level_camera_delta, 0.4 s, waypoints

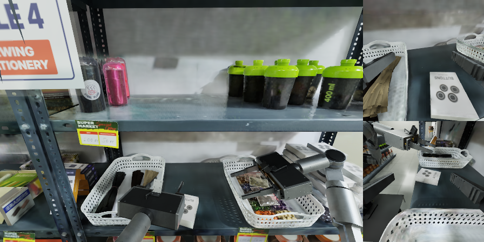R 190 372 419, -95 31 -4, -4 -1 100, 92. L -49 386 449, 23 24 94, 97 1 -24, 92. Base. Camera 516, 0 33 94, 100 1 0

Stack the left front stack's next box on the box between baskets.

R500500500500500500500 L429459520506487499500 B500500500
